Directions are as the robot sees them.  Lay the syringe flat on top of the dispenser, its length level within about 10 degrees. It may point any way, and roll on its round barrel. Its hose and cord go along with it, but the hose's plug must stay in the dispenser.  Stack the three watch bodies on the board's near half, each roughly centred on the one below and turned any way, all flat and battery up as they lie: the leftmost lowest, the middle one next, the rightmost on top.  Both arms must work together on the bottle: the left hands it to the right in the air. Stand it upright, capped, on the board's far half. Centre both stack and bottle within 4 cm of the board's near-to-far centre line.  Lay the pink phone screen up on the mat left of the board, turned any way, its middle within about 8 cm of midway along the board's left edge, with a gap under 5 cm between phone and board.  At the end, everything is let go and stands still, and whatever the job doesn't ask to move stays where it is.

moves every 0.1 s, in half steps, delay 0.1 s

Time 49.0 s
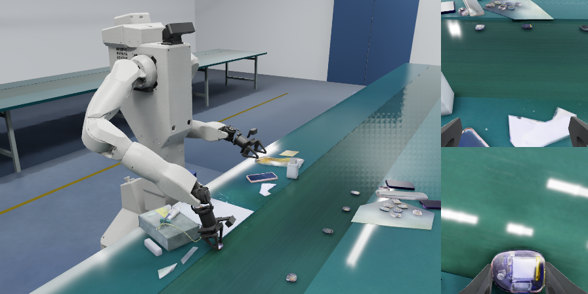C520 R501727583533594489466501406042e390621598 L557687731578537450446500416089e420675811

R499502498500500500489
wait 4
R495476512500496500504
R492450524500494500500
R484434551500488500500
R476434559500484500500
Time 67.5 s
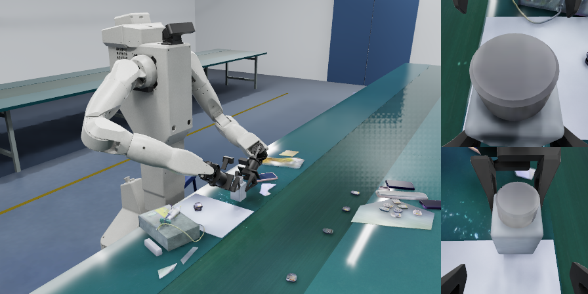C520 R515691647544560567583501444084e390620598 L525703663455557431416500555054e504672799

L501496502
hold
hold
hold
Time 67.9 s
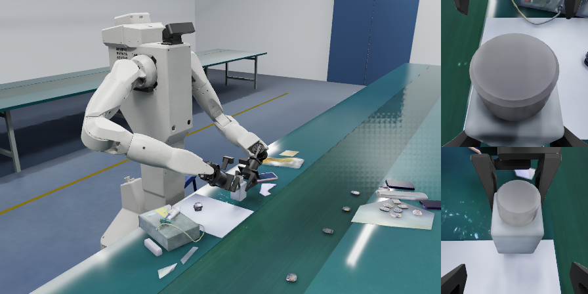C520 R515691647544560567583501444084e390620598 L525703663455557431416500555054e504672799

hold
R511514517
R517526529
R522532538
R516524532
R512518523
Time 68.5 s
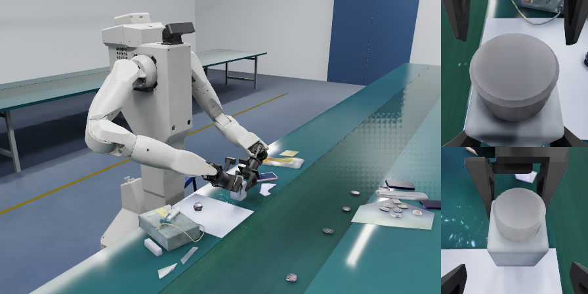C520 R518694652545559567583500445084e393622599 L525703663455557431416500555054e504672799

R513512516
R514510513
R511510512
R508510516
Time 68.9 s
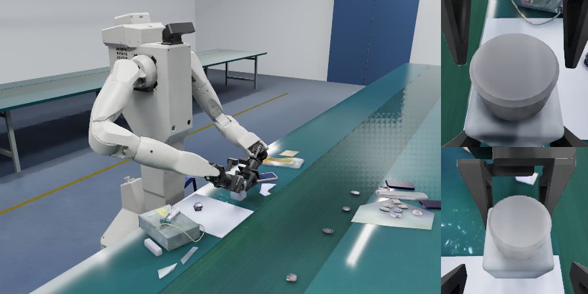C520 R521696655545559567583500444084e396624600 L525703663455557431416500555054e504672799

R507510514
R508510512
R508508512
R504508507500500500463
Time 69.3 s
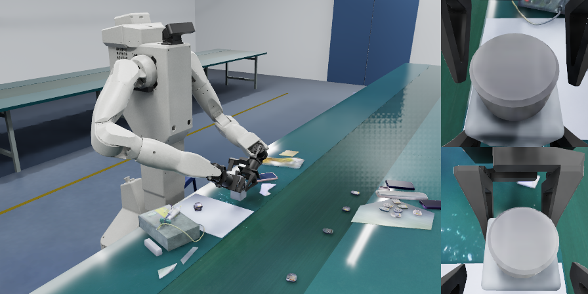C520 R522697658545559567583500444084e398626600 L525703663455557431416500555054e504672799

R502506504500500500463
R500504500500500500476
R499504498500500500494
R499504498500500500494
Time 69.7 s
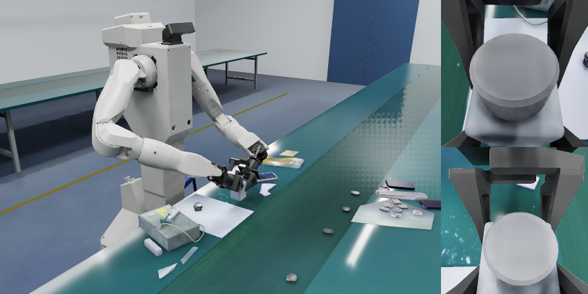C520 R523698658545559567583500444055e399626601 L525703663454557431417499555054e504672799

R499504498500500500494
R499504498498500501504
R499504498
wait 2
L500500500500500500536
L500500500500502500536
L500502500499502498526
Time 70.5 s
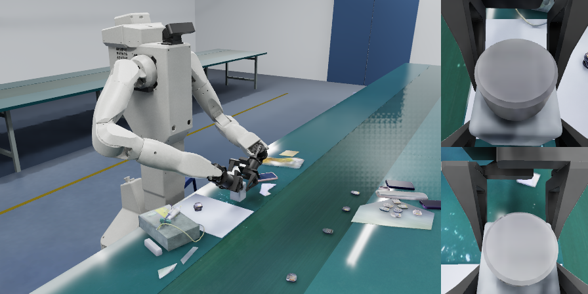C520 R522699658544561566583500445055e399626601 L525702663454556431416499555073e504672799

R506488504 L501506502499500498507
R508486503 L496506502
R505490502 L496506502
R502494504 L498506501
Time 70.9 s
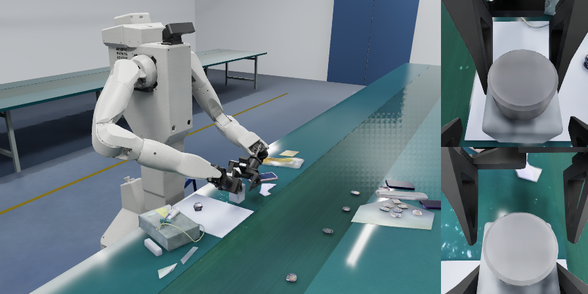C520 R521700658544561566583501444055e398627601 L525701662454556431417500555088e505672799

L498504501
hold
R499500498 L500502504
L503500505
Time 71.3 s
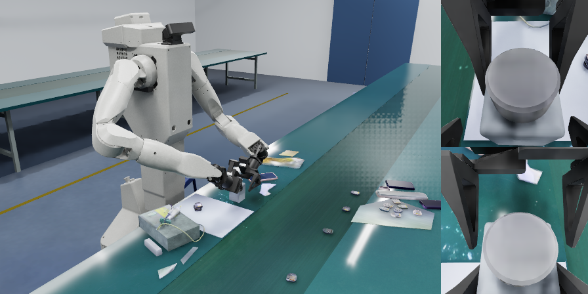C520 R522700658544561566583501444055e398626601 L525702662454556431417500555088e505672799

R495500489 L510498515
R488500481 L516494523
R476504463500502500500 L528490537
R465508444 L531488547
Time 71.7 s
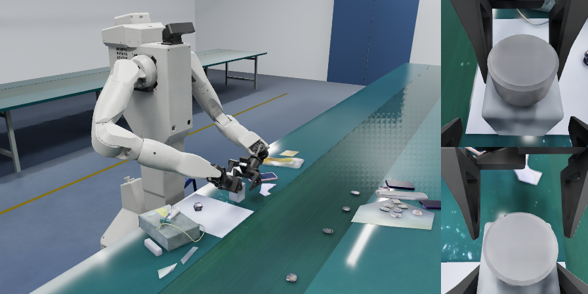C520 R521699657544560567583500445055e397626601 L527701665455556430416501555088e505671801

R455514433501508502500 L532488549
R451518431499510503500 L530490550
R457518443499508503500 L523492540
R462524452498506501500 L523490540
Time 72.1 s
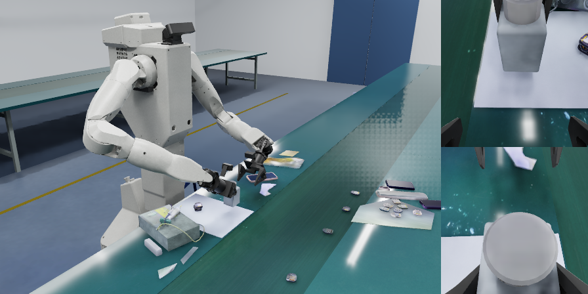C520 R514700646547560565581500442055e390623599 L533699673455556430416501555088e507669807

R468526460500506500500e467504506 L522490538
R469526466e471508506 L522488538
R477524481 L515494526
R478528487500502504500 L504496512
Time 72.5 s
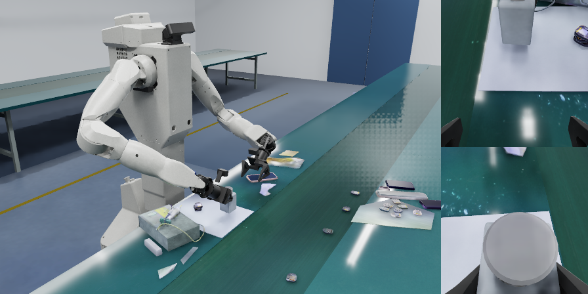C520 R510703639550559564579499439055e385623600 L538697680455556430416501555088e508667812

R485526488
R487520488 L496498500
R489518492 L496498500
R493520495
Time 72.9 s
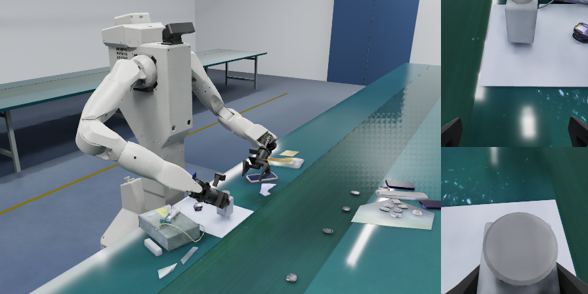C520 R507707637550559564579500438055e384624600 L538697681455556431416501555088e509666813

R494520496
R495520498
R495518503
R496518505
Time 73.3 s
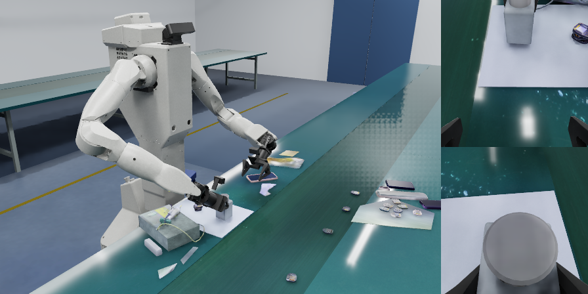C520 R506710636550560563578501438055e384624601 L538697681455556431416501555088e509666813

R497514504
R498510501
R497506499
R497506499
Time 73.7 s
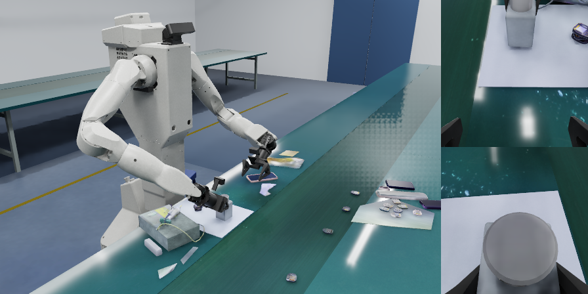C520 R506711637549559563578501438055e384625601 L538697681455556431416501555088e509666813

R497506499
R497506499
R496504500
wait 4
R500502500500502500532 L512506528504508495500
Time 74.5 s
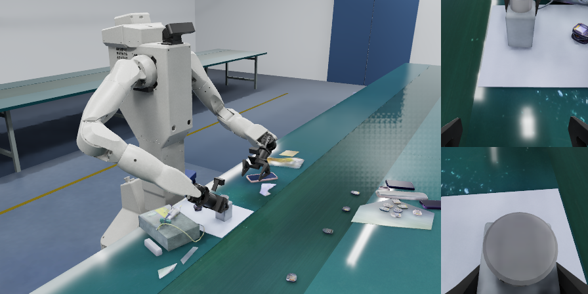C520 R506711636549560563579501438055e384625601 L538697681455556431416501555088e509666814

R500500500500502500532 L522512556507516492500
R500500500498500501522 L536514571510518488500
R498500501498500501505 L547514575511518486500
L546512573511518486500
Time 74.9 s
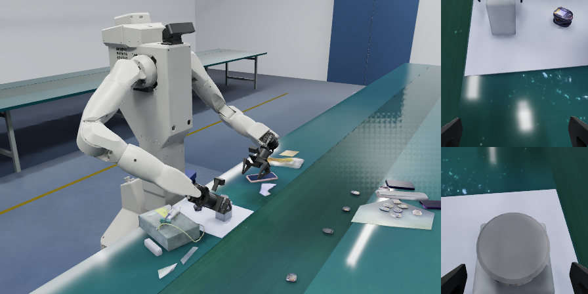C520 R506711636550560563578500438084e384625601 L539699691449560438423502564088e512663818

L539512572511518486500
L537516573511518486500
R500500496 L537516573509518486500
L539514572509518486500
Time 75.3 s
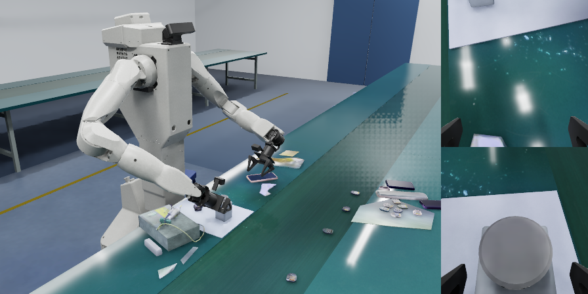C520 R506711637550559563578500438084e384625601 L545701704447568449433504574088e517657824

R494496492 L540512574511518486500
R490490489 L540512574511518486500
R488488486 L539512572509518486500
R488478481 L540514574510518488500
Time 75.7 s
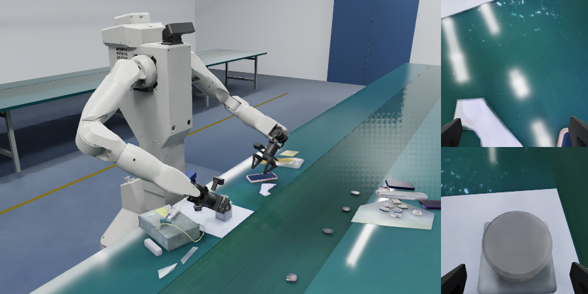C520 R505710636550560563578500437084e383624601 L551704718447575460445505583088e520651829

R486470478 L538514575512518487500
R485464476 L539512572511518486500e526454529
R483458471 L537512573509518486500e527452531
R478450471 L543512575509518486500
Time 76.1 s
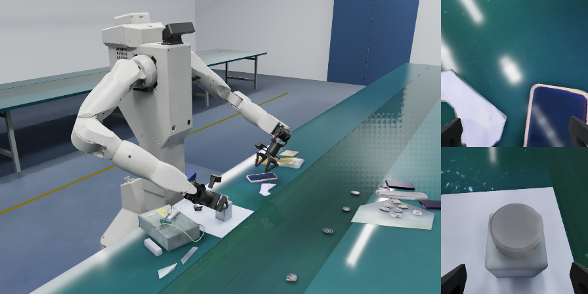C520 R502705632550560562578500438084e379621599 L555708732447581473458503591088e523645834

R482454473 L540508560507512487500
R485454474 L527512544506510490500
R487456480 L515518533504508495500e513476512
R488458486 L509520527504506495500e514478509
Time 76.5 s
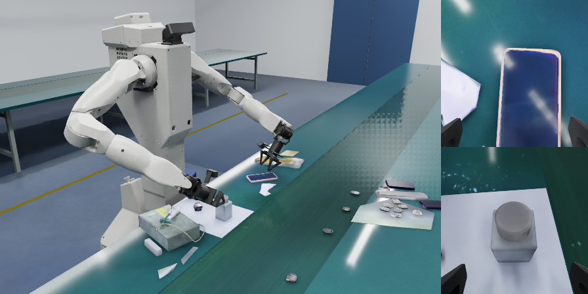C520 R499697627550560562578500437084e374615598 L561710742451585481466502594088e525640838

R490464485 L515512520504504494500
R494476488 L520498512
R495490496 L513504507
L505512502
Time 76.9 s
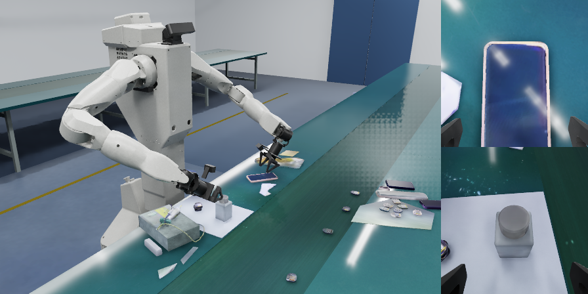C520 R497692624550560562578500437084e371612598 L560713745451586485470500595088e526638839

L504516503e508492498
R502498504 L501516502e509490500
R502498504 L502514504
L510508502501500497500
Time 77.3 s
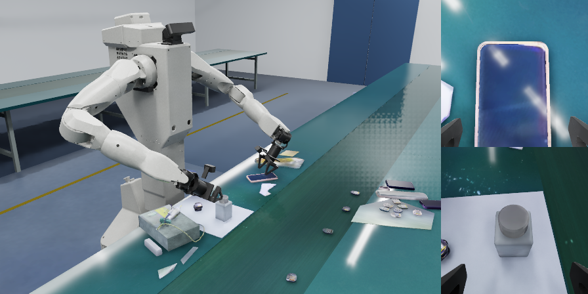C520 R497692624550560562578500437084e371612598 L558717746451586485470500595088e526638839

L512506501
L508502498
L508500498
L508498498
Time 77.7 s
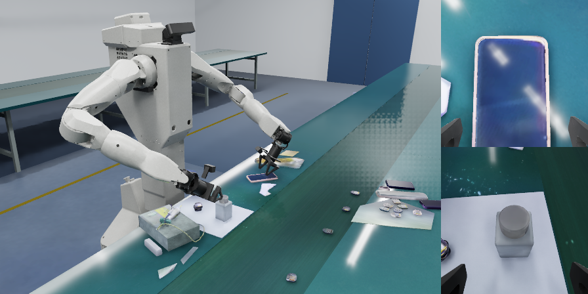C520 R497692624550560562578500437084e371612598 L560718746452586485470499595088e526638839

L508498498
L508498498
L508498498
L506498499
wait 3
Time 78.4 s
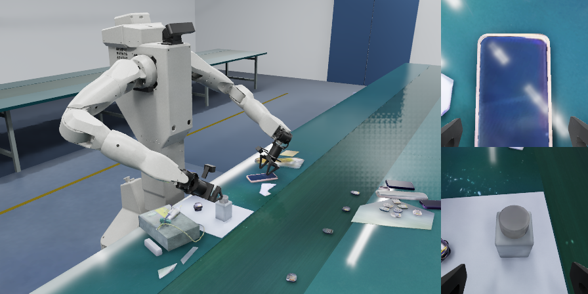C520 R497691624550560562578500437084e371612598 L560717746452587485470500595088e527638839

L497506499
L495510498
L489514497
L487516496
L485516497
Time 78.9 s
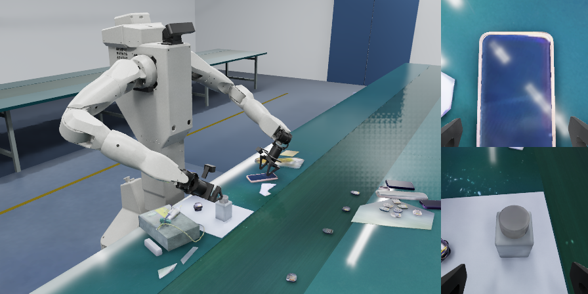C520 R497691624550560562578500437084e371612598 L560718745453587485470501595088e526638838

L486518498
L484518499
L484518499
L487518500
